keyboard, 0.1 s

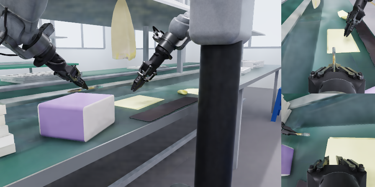R -26 146 894, -62 77 -14, 33 42 85, 23. L -192 125 790, 48 65 59, 78 0 -63, 7. Camera 210, 0 18 98, 100 0 0

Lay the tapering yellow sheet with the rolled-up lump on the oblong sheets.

R> d20 r2 w18 i2 q5 z2 L> x7
